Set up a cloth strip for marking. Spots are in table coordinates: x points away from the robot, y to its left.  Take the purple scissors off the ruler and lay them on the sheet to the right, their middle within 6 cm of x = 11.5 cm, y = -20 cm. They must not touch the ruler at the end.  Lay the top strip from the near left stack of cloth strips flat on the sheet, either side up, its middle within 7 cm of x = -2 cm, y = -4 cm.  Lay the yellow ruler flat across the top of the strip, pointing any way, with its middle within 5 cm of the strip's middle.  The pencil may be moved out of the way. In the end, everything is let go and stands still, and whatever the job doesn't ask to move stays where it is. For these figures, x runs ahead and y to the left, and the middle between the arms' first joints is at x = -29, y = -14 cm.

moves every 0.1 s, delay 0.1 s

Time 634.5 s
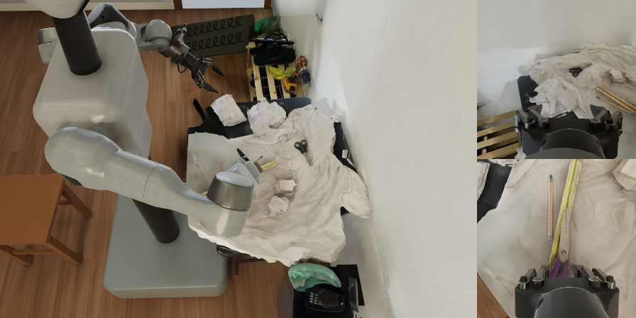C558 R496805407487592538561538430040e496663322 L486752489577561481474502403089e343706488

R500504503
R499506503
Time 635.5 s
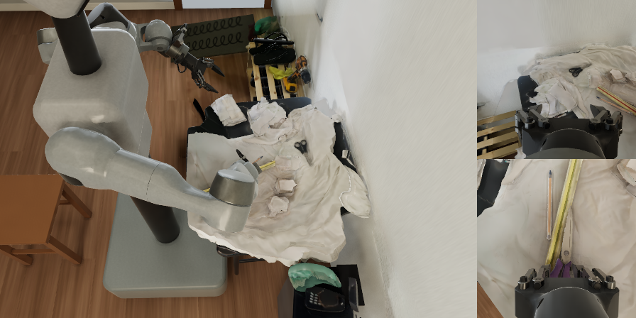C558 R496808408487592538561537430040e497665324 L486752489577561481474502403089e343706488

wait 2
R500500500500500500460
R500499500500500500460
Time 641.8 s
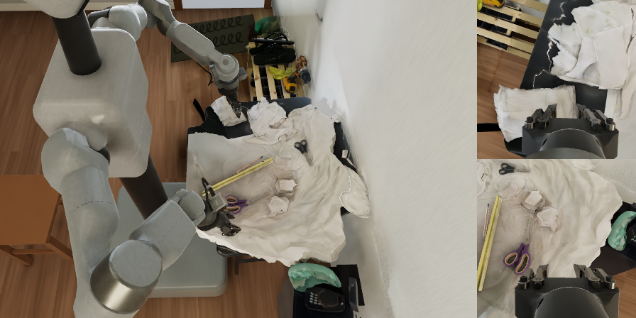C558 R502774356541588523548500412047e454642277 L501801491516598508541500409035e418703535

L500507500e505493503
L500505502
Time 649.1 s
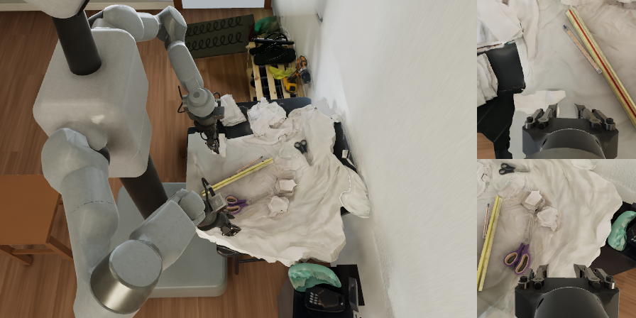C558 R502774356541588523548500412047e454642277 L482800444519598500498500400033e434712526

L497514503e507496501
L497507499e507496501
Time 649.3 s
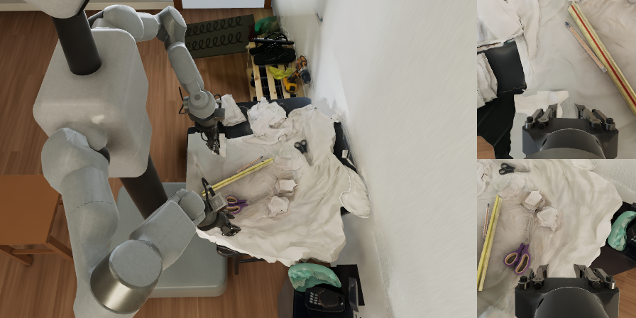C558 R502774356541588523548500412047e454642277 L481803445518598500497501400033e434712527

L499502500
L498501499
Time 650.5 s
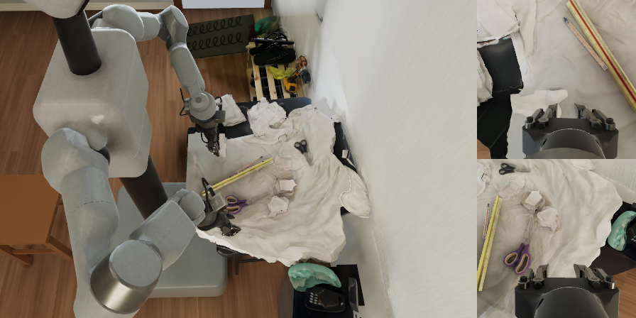C558 R502774356541588523548500412047e454642277 L481806445517599499496500400033e436711526

L501503500
L501503500
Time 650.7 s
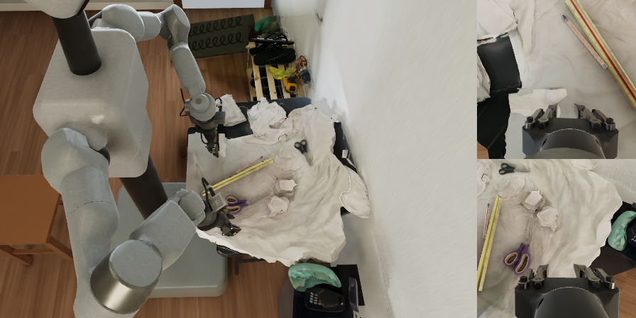C558 R502774356541588523548500412047e454642277 L481807444517599499496500400033e438710526

L502504499
L502505499
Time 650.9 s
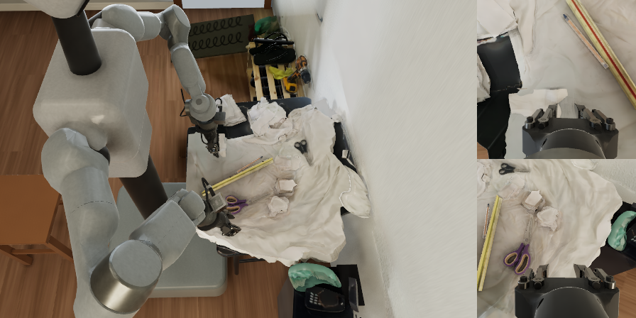C558 R502774356541588523548500412047e454642277 L481807445517599499496500400033e438710526

L501505500e506497499
L501506500e507497499
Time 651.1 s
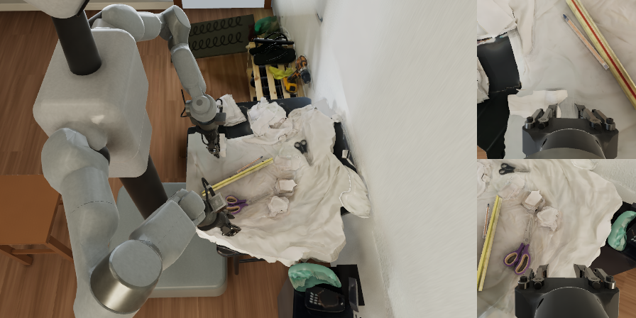C558 R502774356541588523548500412047e454642277 L481808444517599499496500400033e438710526

L502505500
L502505500
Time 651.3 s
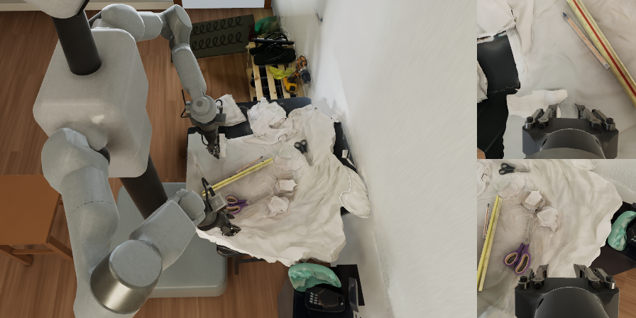C558 R502774356541588523548500412047e454642277 L481809445517599499496500400033e439710526

L502505499
L502506500
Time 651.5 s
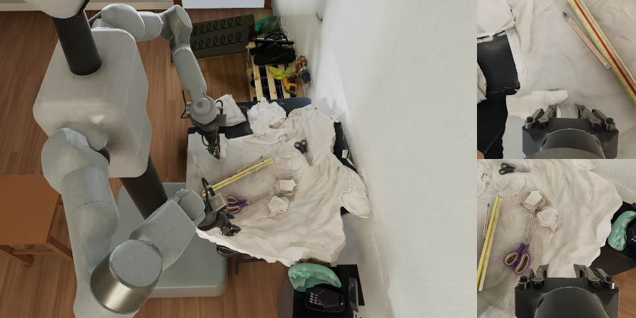C558 R502774356541588523548500412047e454642277 L482810444517599499496500400033e440710526

L500500500
L500500500
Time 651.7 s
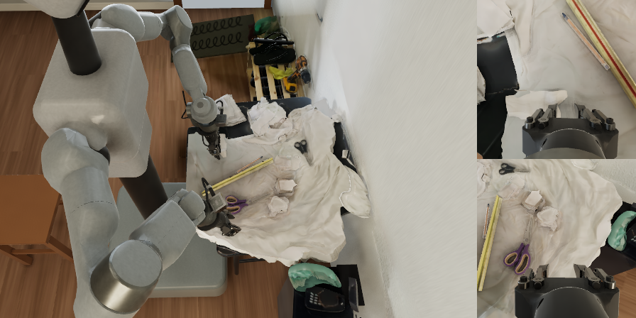C558 R502774356541588523548500412047e454642277 L482810444517599499496499400033e440710526

L500499500
L500499500
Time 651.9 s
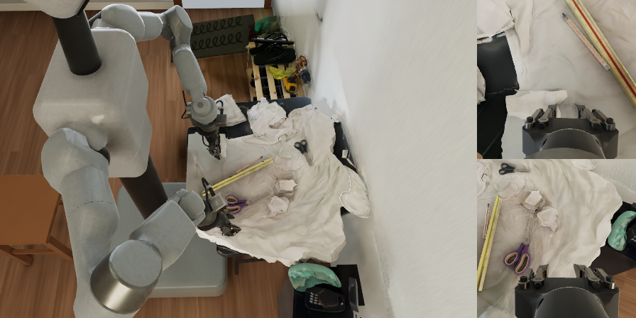C558 R502774356541588523548500412047e454642277 L482810444517599499496500400033e440710526

hold
L500499500500500500466
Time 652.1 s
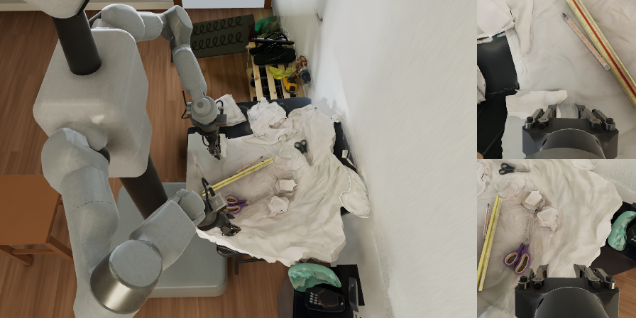C558 R502774356541588523548500412047e454642277 L482810444517599499496500400033e440710526

L500499500500500500466
L500499499500500500477
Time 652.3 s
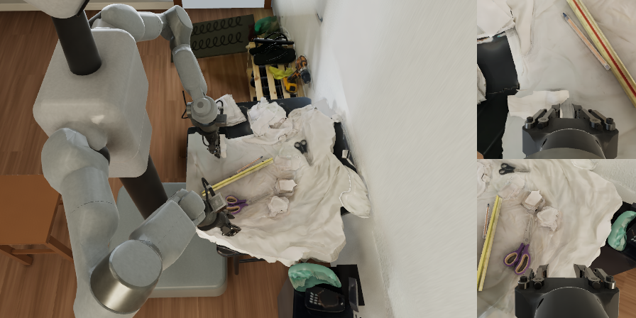C558 R502774356541588523548500412047e454642277 L482810444517599499496500400016e440710526

L500499499500500500492
L500499499500500500492
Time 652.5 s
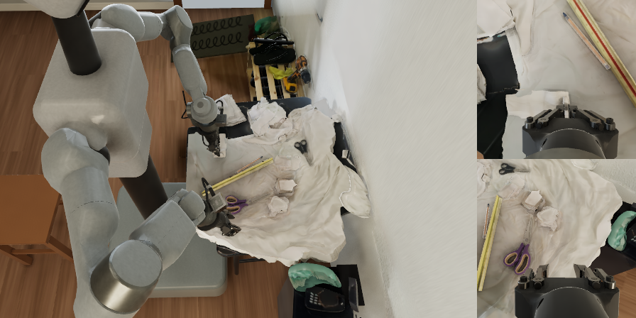C558 R502774356541588523548500412047e454642277 L482810444517599499496500400009e440710526

L500499500500500500492
L501500500
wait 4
L500496498
L500492496
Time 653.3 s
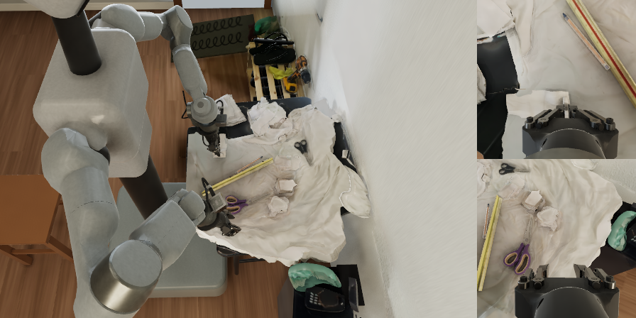C558 R502774356541588523548500412047e454642277 L482810444517599499496500400009e440710526

L500485489
L499480484
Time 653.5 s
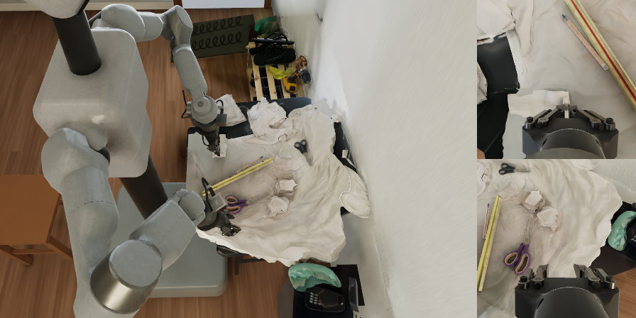C558 R502774356541588523548500412047e454642277 L482808443516599500496500400009e441710525

L500484472
L500491465
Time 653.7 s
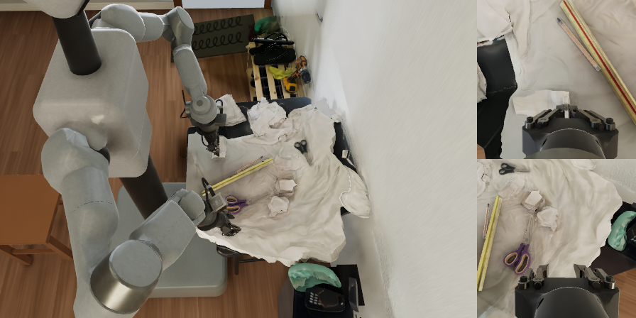C558 R502774356541588523548500412047e454642277 L482804440516599500496501400009e442712523

L498501465
L498509472e517512480
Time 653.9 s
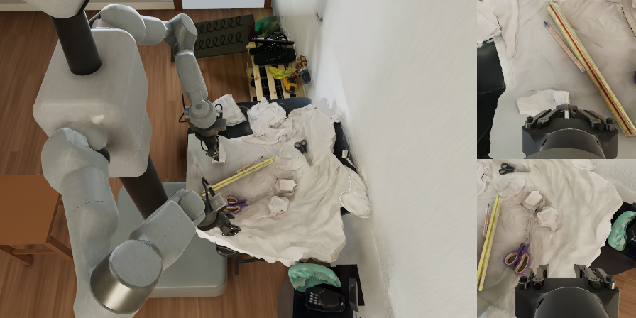C558 R502774356541588523548500412047e454642277 L482803432517599499496500400009e446715519

L498514482e514507485
L500514488
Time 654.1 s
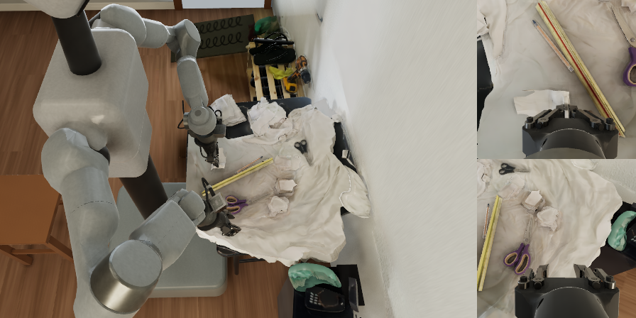C558 R502774356541588523548500412047e454642277 L481805427517599499496499400009e448718515

L500512493
L499509495
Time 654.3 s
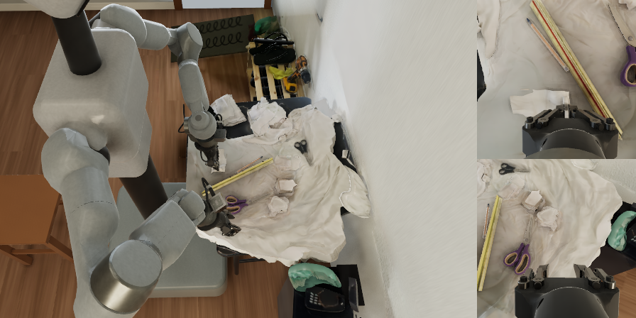C558 R502774356541588523548500412047e454642277 L482807425517599499496500400009e450719513

L498506498
L498503499e504496501
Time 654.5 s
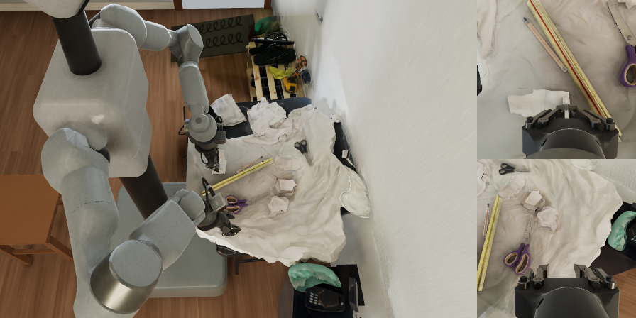C558 R502774356541588523548500412047e454642277 L482808424517599499496500400009e451719512

L498501500e504496502
hold
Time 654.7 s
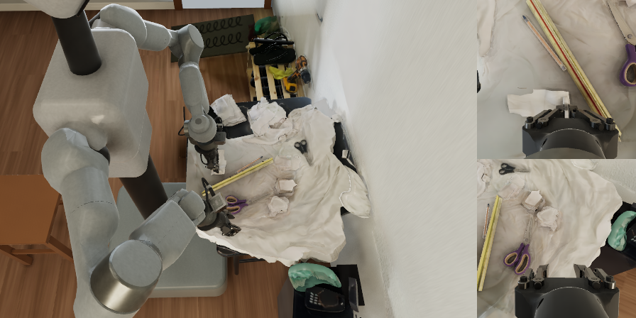C558 R502774356541588523548500412047e454642277 L481809424517599499496500400009e451719511

hold
hold
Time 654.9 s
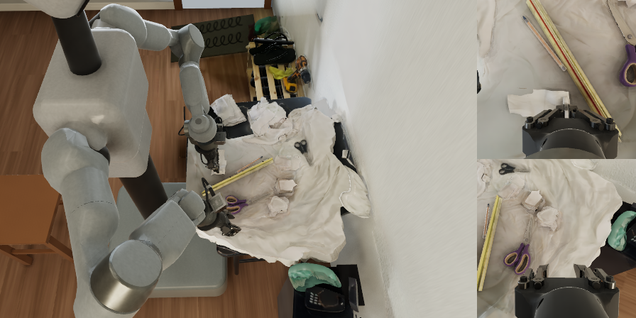C558 R502774356541588523548500412047e454642277 L481809424517599499496500400009e452719511

hold
L499497500500500500534
L499494500500500500534
L500486500500500500528
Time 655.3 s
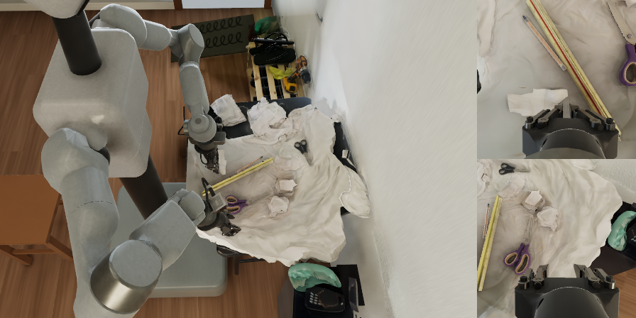C558 R502774356541588523548500412047e454642277 L481808424516599499496500400023e452719512

L502480500500500499510e509488505
L509477497499494499500e514490500
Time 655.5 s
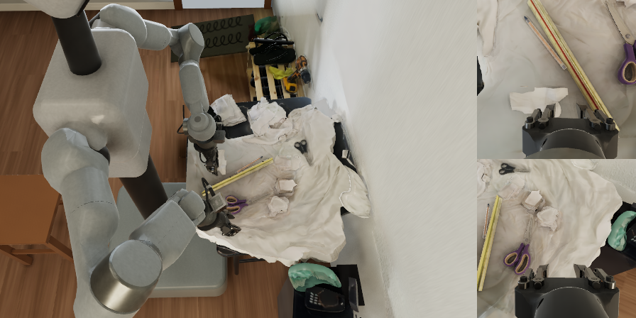C558 R502774356541588523548500412047e454642277 L481805424516599499496500400040e452718512

L513478495500488499500
L518485492500484499500
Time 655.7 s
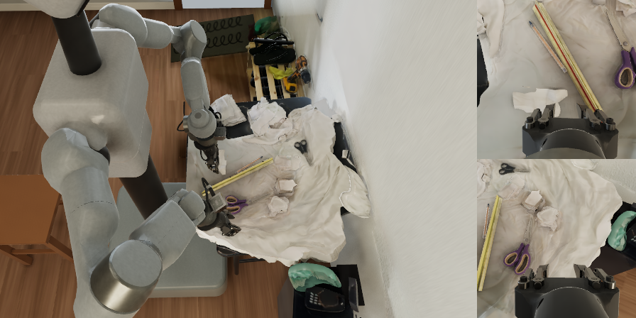C558 R502774356541588523548500412047e454642277 L482801424517599500503500400041e455716512

L518492489499483499500
L520499492500482500500e520497485
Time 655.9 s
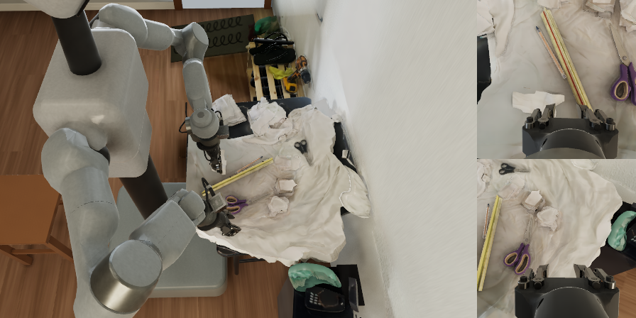C558 R502774356541588523548500412047e454642277 L486798421517598502514499401042e457717509

L518501492500482500500e523494484
L523501493501483499500
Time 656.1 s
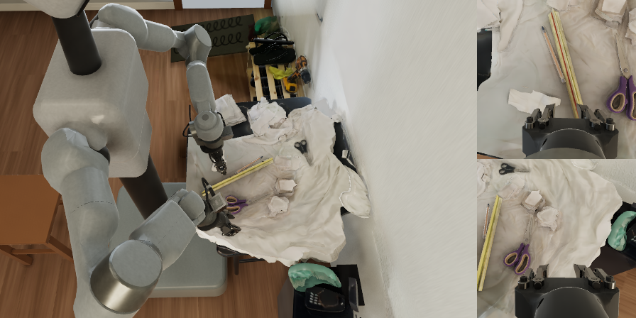C558 R502774356541588523548500412047e454642277 L489798420516599503528499404042e460717506

L519504493501482500500
L514507495501487500500
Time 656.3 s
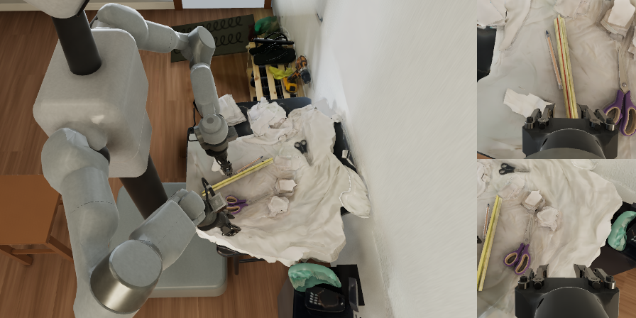C558 R502774356541588523548500412047e454642277 L493798418516598506539499408042e463717503

L506511497501494500500e515491493
L502508500e513488498
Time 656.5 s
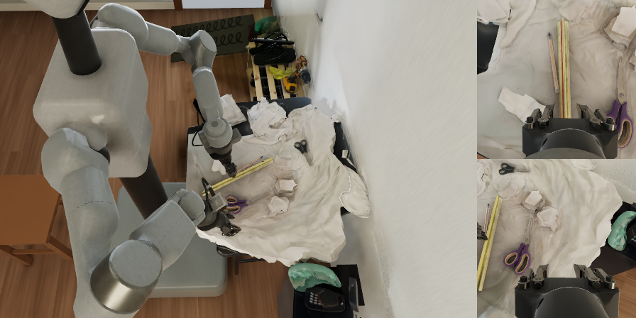C558 R502774356541588523548500412047e454642277 L495800417516599507546499411042e464718501

L504502502
hold
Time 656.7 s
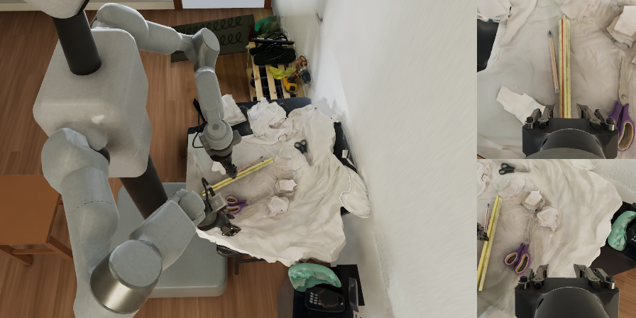C558 R502774356541588523548500412047e454642277 L495801417516598508547500412042e467716500

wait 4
L501504500
L502509501
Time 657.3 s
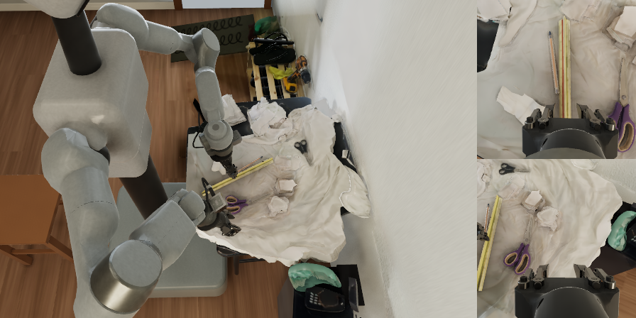C558 R502774356541588523548500412047e454642277 L496802417516598508547500412042e467716500

L502514503e507492500
L501516503e509490499
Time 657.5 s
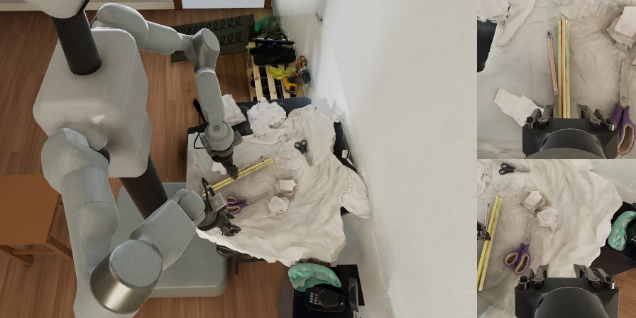C558 R502774356541588523548500412047e454642277 L496804417516598508547499412042e468715500

L504513504
L502511503
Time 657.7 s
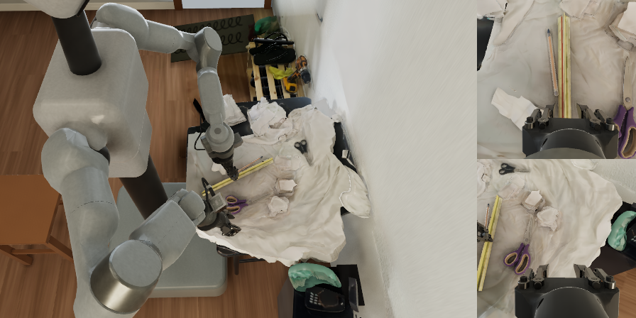C558 R502774356541588523548500412047e454642277 L497806417516598508547500412042e469714500

L501509502
L499507501e509491498
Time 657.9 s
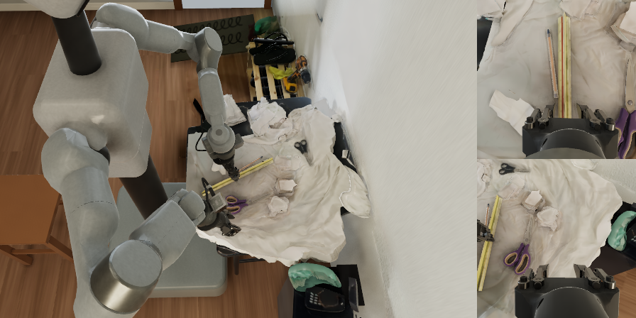C558 R502774356541588523548500412047e454642277 L498808418516598508547500412042e470713499

L499504500e509490499
L502500501
